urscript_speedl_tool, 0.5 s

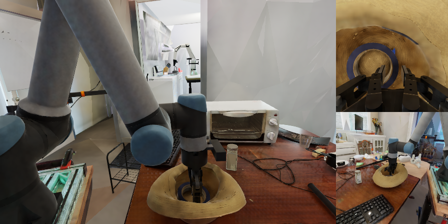R 64 385 425, 1 100 -7, -4 -7 -100, 30. Camera 455, -1 28 96, 100 5 0

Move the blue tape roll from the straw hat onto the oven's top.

speedl(in_tool([-0.001, 0.001, 0.020, 0.00, 0.00, 0.00]), a=5)
rq_move(164)
